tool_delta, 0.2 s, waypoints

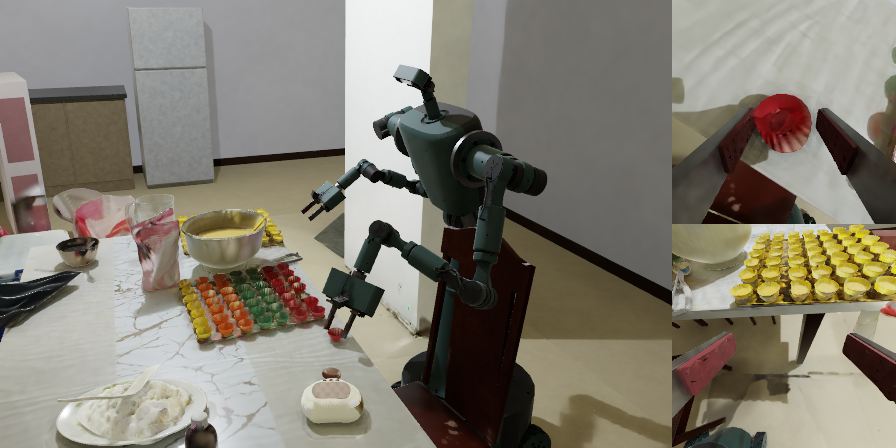R -105 756 2183, -75 60 -28, -32 5 95, 86. L 1 797 1392, -40 84 -38, -77 -8 63, 47. Camera 827, 0 34 94, 100 0 0

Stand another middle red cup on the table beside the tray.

R500500500500500500500 L502500497500500500505
